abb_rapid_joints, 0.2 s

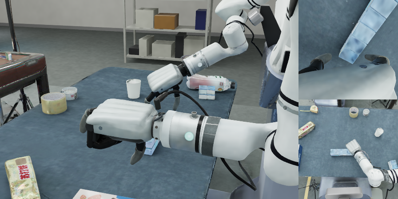R joints 43 -108 26 -111 -26 70 -107, 348 -55 73, 1 -2 -100, 85 53 0, 73, tips -1 83 136, -10 145 144, -16 84 81, -32 81 71, -50 77 73. L joints -6 -70 -3 -90 88 85 6, 335 384 179, 40 -53 -75, 89 3 45, 98, tips 14 72 137, 26 159 141, 29 87 84, 40 81 67, 53 86 53. Camera 107 864 474, 28 -89 -36, -96 -30 0
T_ROB_R: MoveAbsJ [42.8,-107.6,25.6,-110.8,-25.5,70.0,-106.8], vmax, fine, tool0;
T_ROB_R: g_MoveTo 73.3;
T_ROB_R: Set_thumb [-1.4,83.5,136.1];
T_ROB_R: Set_index [-10.2,144.9,143.7];
T_ROB_R: Set_middle [-15.7,83.6,81.3];
T_ROB_R: Set_ring [-31.9,80.8,71.0];
T_ROB_R: Set_little [-50.4,77.2,72.7];
T_ROB_L: MoveAbsJ [-5.7,-69.5,-3.1,-90.1,88.2,85.2,5.7], vmax, fine, tool0;
T_ROB_L: g_MoveTo 98.0;
T_ROB_L: Set_thumb [14.4,72.0,137.4];
T_ROB_L: Set_index [26.1,159.4,141.3];
T_ROB_L: Set_middle [28.9,86.8,84.3];
T_ROB_L: Set_ring [39.9,80.9,67.1];
T_ROB_L: Set_little [53.2,86.0,53.4];

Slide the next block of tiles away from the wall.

T_ROB_R: MoveAbsJ [46.4,-109.4,28.1,-107.6,-22.9,67.9,-107.0], vmax, fine, tool0;
T_ROB_R: g_MoveTo 70.1;
T_ROB_R: Set_thumb [-1.5,82.6,136.7];
T_ROB_L: Set_index [26.1,159.4,141.2];
